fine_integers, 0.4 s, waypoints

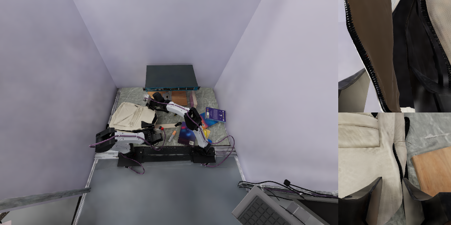R 390 166 135, 31 79 -53, 95 -26 18, 29. L 199 196 144, 94 20 -28, -28 -5 -96, 55. Camera -180 12 975, 51 -3 -86, -2 -100 3
39019,16611,13526,-18403,-15563,-11782,2933,19944,19625,14376,-15225,12417,-9136,5525

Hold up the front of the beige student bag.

39178,14959,13713,-19022,-15691,-11668,2986,19853,19663,14385,-15233,12503,-9138,5550
